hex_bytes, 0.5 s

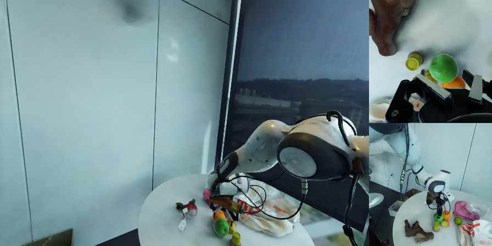R 254 621 709, -1 100 -1, -85 0 53, 89. Camera 702, 1 15 99, 100 -8 0

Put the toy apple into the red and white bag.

7EF80799F809806891000
